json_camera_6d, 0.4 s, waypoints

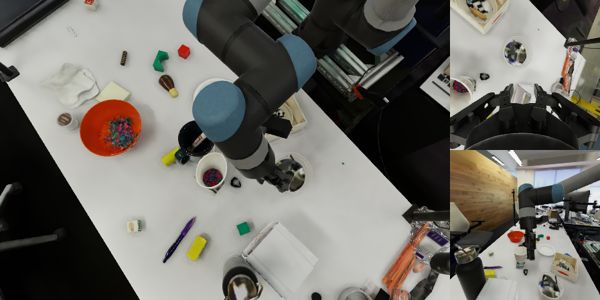R 102 71 611, 40 45 80, 79 28 -55, 44. Camera 806, 0 -28 -96
{"arm": {"position": [0.102, 0.071, 0.611], "rotation": [0.476, -0.845, 0.244, 0.786, 0.284, -0.550], "gripper": 0.044}}

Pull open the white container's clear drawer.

{"arm": {"position": [0.073, 0.167, 0.560], "rotation": [0.694, -0.689, 0.209, 0.559, 0.333, -0.759], "gripper": 0.044}}
